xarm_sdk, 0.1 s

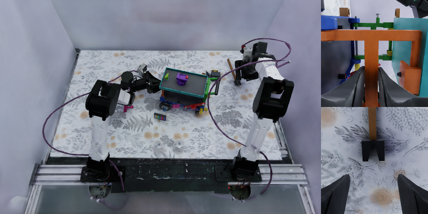R 486 -402 72, 48 1 -88, 7 -100 3, 56. L 419 24 118, 32 -95 0, 0 0 100, 14. Camera -194 36 937, 50 1 -86, 0 -100 -1
right.set_servo_cartesian([485.8, -401.7, 72.4, 178.3, -28.7, 5.1])
right.set_gripper_position(516)
left.set_servo_cartesian([418.6, 23.7, 118.2, 90.0, 0.0, 18.5])
left.set_gripper_position(127)

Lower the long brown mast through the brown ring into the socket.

right.set_servo_cartesian([489.1, -402.7, 64.5, 179.7, -29.4, 5.9])
right.set_gripper_position(514)
left.set_servo_cartesian([417.4, 21.8, 118.2, 90.1, 0.1, 18.7])
left.set_gripper_position(0)
